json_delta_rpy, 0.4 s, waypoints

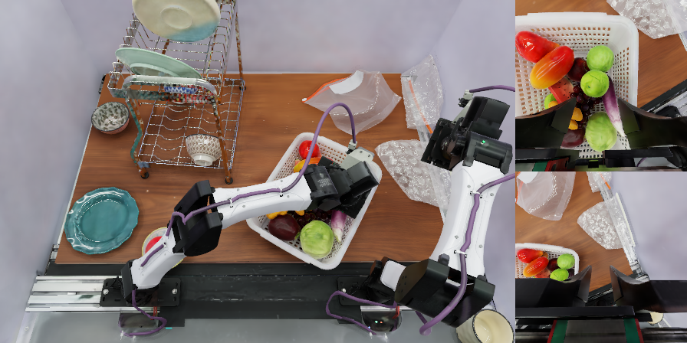R 259 -421 251, 58 -26 -77, -41 -91 0, 38. L 225 -202 125, 55 -36 -75, -54 -84 0, 86. Camera -171 13 954, 49 -1 -87, 0 -100 1

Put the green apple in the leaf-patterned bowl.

{"right": {"position": {"x": 0.3, "y": -0.1, "z": 0.0}, "grip": 0.43}, "left": {"position": {"x": 5.8, "y": 1.9, "z": -2.0}, "rotation": {"roll": 0.1, "pitch": -1.0, "yaw": 1.1}}}
